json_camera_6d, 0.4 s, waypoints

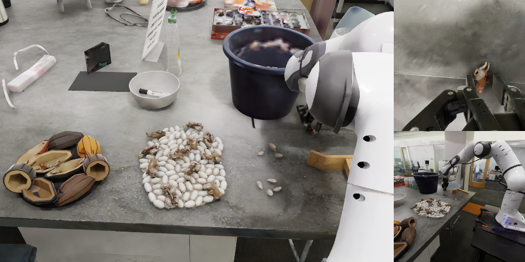R 364 -11 1104, -2 66 75, -100 2 -5, 32. Camera 717, 1 -76 -65
{"arm": {"position": [0.364, -0.011, 1.104], "rotation": [0.048, 0.748, -0.662, -0.999, 0.023, -0.047], "gripper": 0.032}}

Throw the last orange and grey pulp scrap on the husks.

{"arm": {"position": [0.364, -0.012, 1.105], "rotation": [0.044, 0.748, -0.663, -0.999, 0.020, -0.044], "gripper": 0.019}}
